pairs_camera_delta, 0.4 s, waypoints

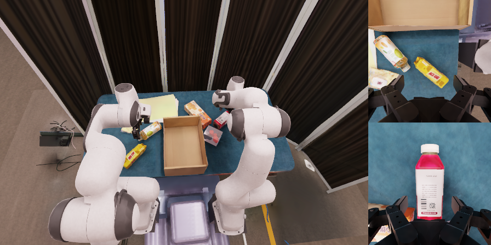R 290 -65 1337, -2 53 84, 67 63 -38, 75. L -243 46 1036, 0 57 82, 4 82 -57, 85. Camera 1198, 2 -54 -84

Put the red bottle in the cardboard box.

R: position x=-1 y=+37 z=+59 rotation rx=-0.1 ry=+0.1 rz=+0.1 grip=+1
